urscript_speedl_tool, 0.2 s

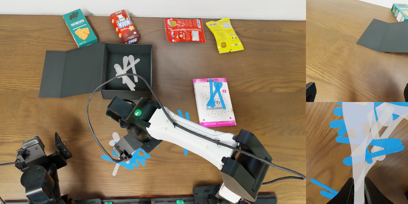R 30 816 169, 6 100 -1, -66 5 75, 11. L -278 789 150, -34 39 85, 91 -8 40, 90. Camera 924, 6 94 34, 100 -7 0

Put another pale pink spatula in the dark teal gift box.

speedl(in_tool([0.001, 0.000, -0.001, 0.00, 0.00, 0.00]), a=5) # right
rq_move(255) # right
speedl(in_tool([0.000, 0.000, 0.000, 0.00, 0.00, 0.00]), a=5) # left
rq_move(0) # left
